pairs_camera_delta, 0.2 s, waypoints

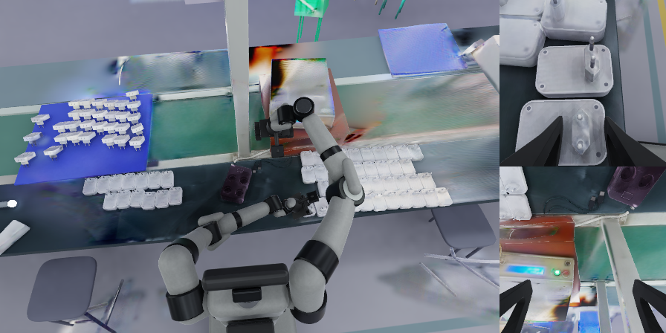R 85 -118 1129, -2 22 97, -100 9 -4, 90. L 263 189 1317, 72 25 65, 17 84 -51, 37. Camera 1255, -2 -54 -84

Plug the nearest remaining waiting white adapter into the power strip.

R: position x=+0 y=+0 z=+0 grip=-1 | L: position x=-14 y=-14 z=-21 rotation rx=-0.4 ry=-0.9 rz=+0.5 grip=+1
